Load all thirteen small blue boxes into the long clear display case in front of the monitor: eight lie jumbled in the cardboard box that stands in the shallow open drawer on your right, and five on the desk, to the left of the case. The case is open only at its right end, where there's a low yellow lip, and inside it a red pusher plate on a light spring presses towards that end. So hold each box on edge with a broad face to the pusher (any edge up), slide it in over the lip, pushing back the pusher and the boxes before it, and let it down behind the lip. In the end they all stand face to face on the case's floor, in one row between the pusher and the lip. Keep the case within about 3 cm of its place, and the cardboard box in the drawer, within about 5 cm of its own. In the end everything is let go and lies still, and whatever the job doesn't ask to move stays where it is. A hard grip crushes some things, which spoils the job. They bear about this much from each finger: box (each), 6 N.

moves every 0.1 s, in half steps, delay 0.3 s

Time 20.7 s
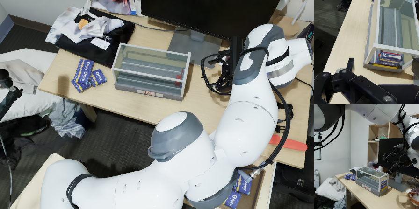C565 R540717383429569515506485599088e518636283

R410484496516488477500
R430482500514490479500
R427482504514488475500
R423486507516486473500
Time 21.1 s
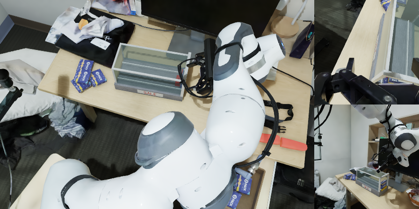C565 R525718381431571511499483599088e513626279

R413486513518484473500
R431488510516486475500
R431488510516486473500
R429488514519484471500
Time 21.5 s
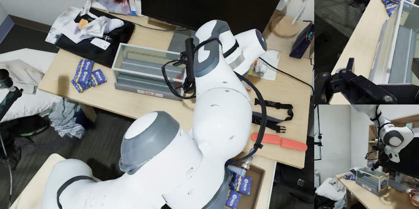C565 R513717381435575510491479597088e508617276

R418488517521482470500e439442485
R434488516518484473500e447452487
R434490518519484471500
R434492520521482470500
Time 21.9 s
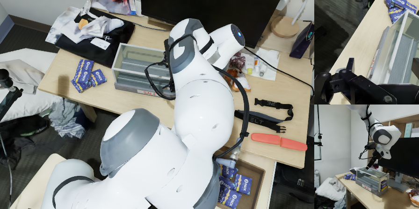C565 R499717382441580509480475595088e501609274

R426492526523478468500
R444490523521482472500
R442490525521480470500
R439490531523478468500
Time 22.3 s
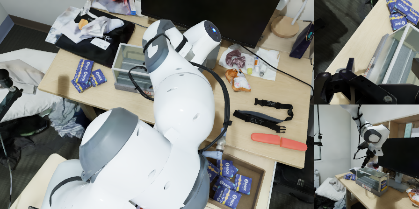C565 R487717382447585510471471591088e495604273

R431490534525476466500
R422494539525474462500
R420496541528472460500
R428496540525472462500e432470518
